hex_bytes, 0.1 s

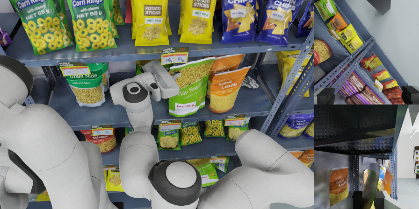R 79 618 752, 90 -7 43, 43 2 -90, 14. L -498 896 336, -15 88 45, -52 32 -79, 78. Camera 865, 0 74 68, 100 0 0

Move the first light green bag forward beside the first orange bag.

7BF8007E87FF8057F9DC3800800800800800800000
